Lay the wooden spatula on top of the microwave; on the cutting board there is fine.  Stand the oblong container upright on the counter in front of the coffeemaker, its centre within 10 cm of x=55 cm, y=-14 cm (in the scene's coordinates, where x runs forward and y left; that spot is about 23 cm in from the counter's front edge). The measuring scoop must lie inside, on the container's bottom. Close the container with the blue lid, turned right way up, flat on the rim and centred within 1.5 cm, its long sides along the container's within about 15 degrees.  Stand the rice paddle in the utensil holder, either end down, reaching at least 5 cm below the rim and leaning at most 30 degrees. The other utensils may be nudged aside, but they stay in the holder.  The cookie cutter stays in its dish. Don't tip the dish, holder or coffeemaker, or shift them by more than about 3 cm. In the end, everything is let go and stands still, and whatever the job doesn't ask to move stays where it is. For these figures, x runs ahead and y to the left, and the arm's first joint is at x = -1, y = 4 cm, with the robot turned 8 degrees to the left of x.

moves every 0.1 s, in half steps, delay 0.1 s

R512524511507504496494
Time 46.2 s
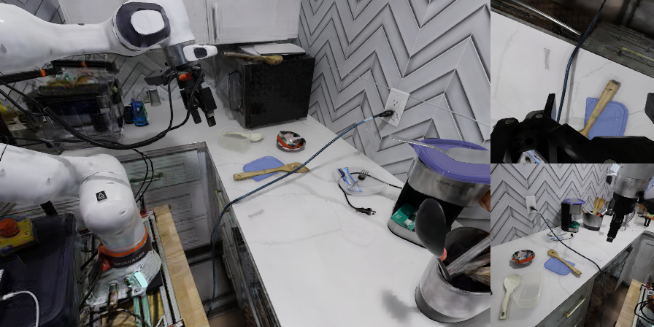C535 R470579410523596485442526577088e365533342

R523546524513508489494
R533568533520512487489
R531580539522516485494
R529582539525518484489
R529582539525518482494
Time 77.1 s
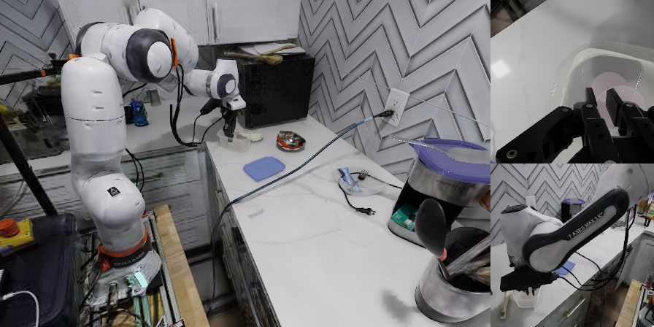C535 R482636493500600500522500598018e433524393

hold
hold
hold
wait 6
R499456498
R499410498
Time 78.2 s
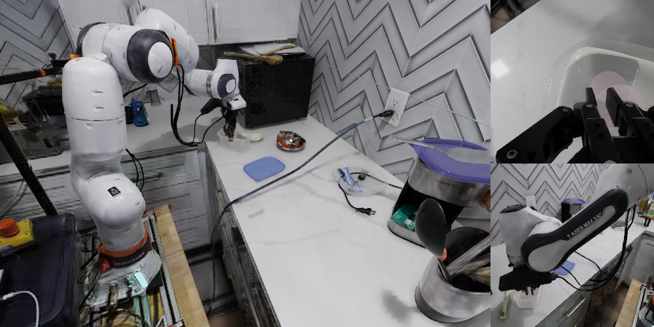C535 R482636494500600500522500598018e433524392

R499388481500510500506
R495382462500520500506
R490414452500524502513
R486450451501524504507
R484478457501522504506
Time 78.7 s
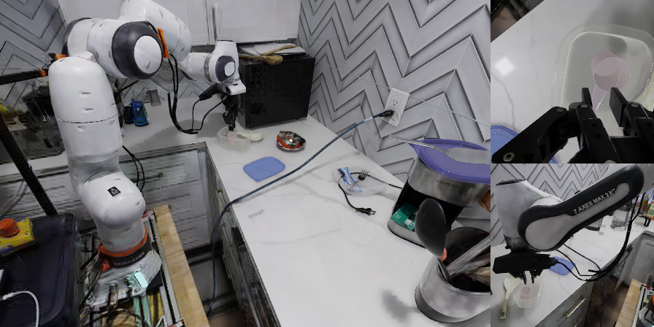C535 R484619491502600500530500595032e429521388

R484494459501520504500
R485498461501518504500
R485496463503518505500
R485494463503518505500
R485492469503514505500
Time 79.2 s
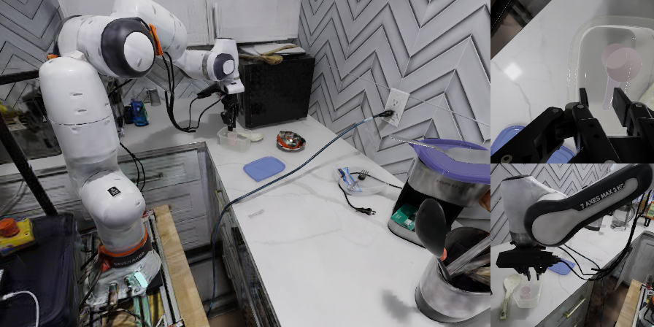C535 R484619487502600499539500592031e427520386

R486494476503508505500
R486494482503506505500
R486496484503504505500
R487496484503504505500
R487496484503504505500
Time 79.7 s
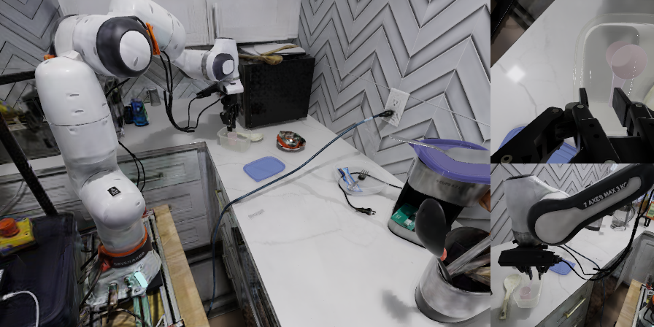C535 R484618485501600499541501591031e426519384

R489494485
R492496490
R493498494
R496500499
hold
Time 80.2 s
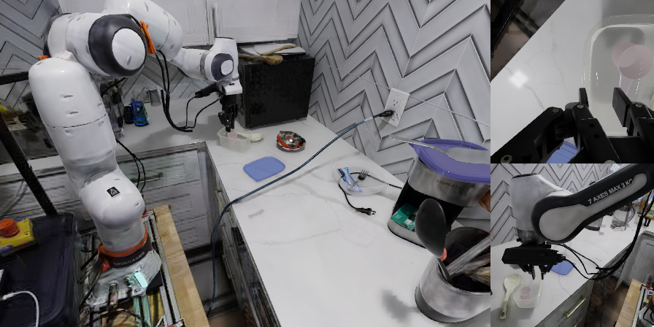C535 R482618483500600500544500590031e424519382

R503502505
R505502505
R505502505
R503502505
R502502507
